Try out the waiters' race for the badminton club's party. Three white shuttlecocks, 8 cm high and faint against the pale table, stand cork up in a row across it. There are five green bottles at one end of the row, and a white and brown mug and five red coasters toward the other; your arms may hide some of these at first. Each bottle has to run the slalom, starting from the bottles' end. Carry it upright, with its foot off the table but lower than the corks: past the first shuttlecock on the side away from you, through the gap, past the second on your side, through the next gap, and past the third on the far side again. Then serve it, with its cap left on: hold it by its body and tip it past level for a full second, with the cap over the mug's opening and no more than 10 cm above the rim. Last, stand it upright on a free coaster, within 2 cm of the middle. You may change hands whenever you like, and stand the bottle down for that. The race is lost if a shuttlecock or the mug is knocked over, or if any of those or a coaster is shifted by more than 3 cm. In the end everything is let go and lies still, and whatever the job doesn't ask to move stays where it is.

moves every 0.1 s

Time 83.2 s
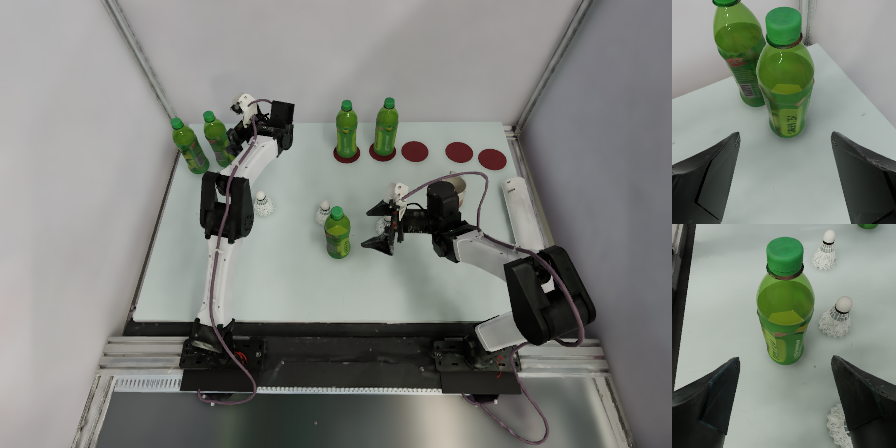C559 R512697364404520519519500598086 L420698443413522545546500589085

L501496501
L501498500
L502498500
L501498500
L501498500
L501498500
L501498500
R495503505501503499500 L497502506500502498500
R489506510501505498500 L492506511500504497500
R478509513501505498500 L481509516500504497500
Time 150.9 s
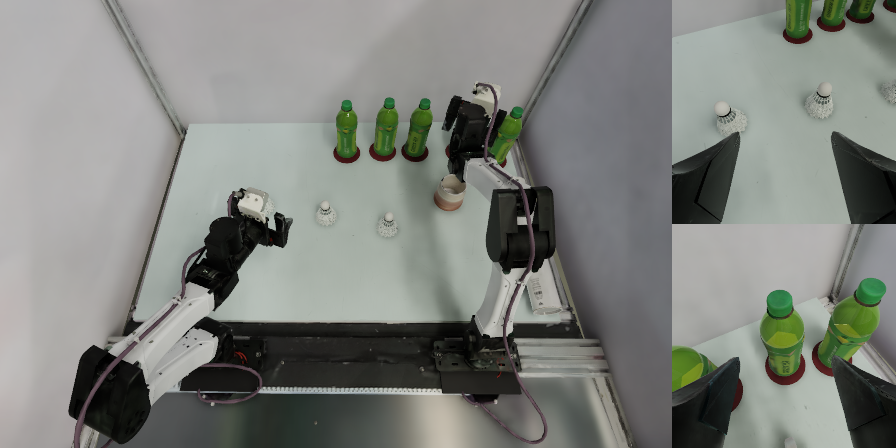C559 R591682439544517588589502455086 L457691373539521590592499460085

R496510493496501500500
R496507494497501500500
R496506495
R496505495
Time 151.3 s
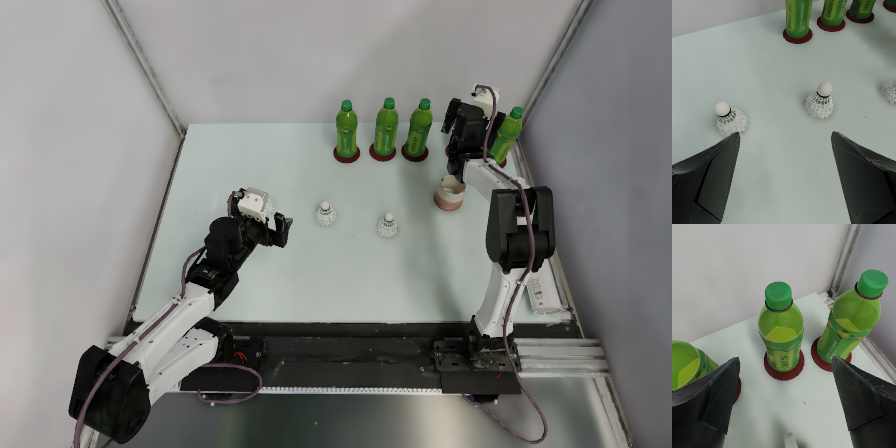C559 R590684439544519587589501455086 L457691373539521590592499460085

R497503496
R499500497
R501498499
R501498500
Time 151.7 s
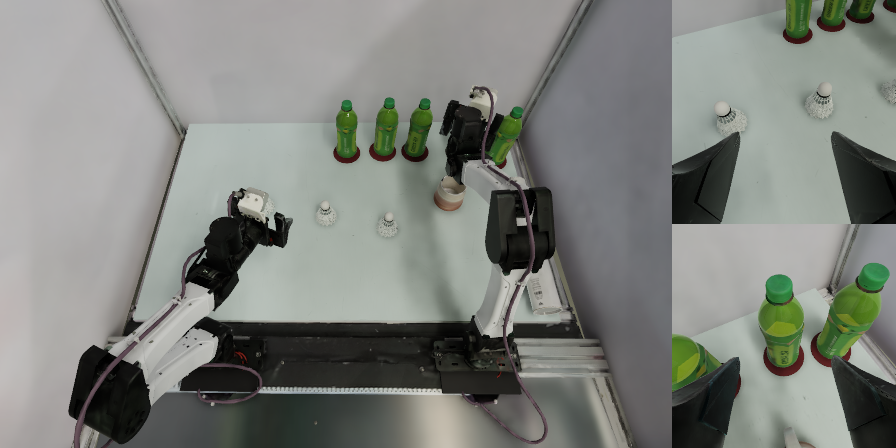C559 R590684438545520587589501454086 L457691373539521590592499460085

hold
hold
hold
hold
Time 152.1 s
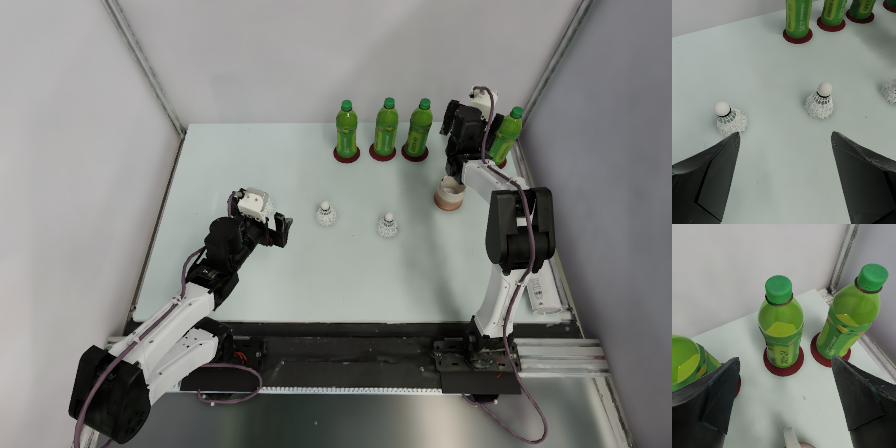C559 R590684438545520587589501454086 L457691373539521590592499460085

hold
hold
hold
hold
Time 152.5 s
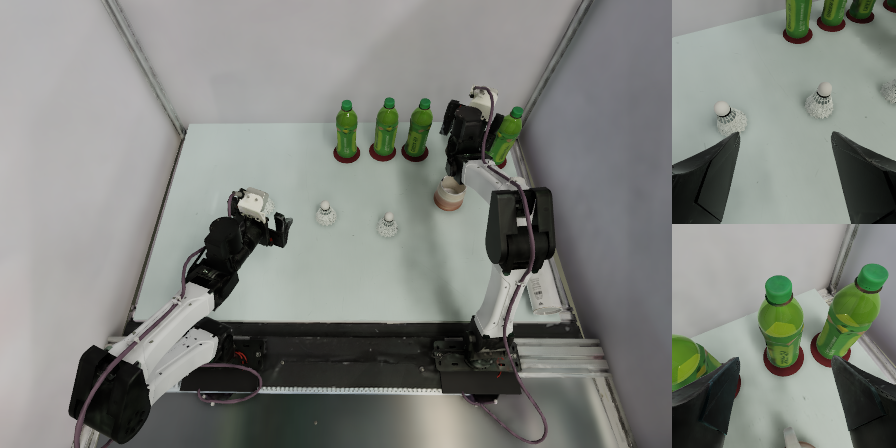C559 R590684438545520587589501454086 L457691373539521590592499460085

hold
hold
hold
hold
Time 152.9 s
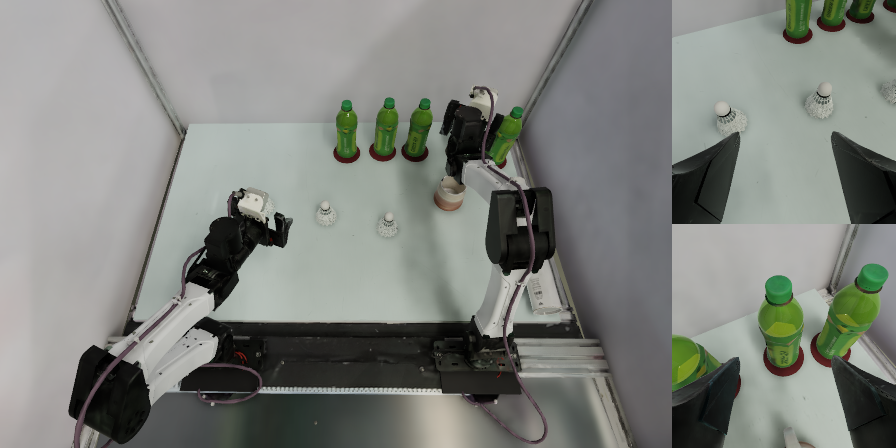C559 R590684438545520587589501454086 L457691373539521590592499460085

done
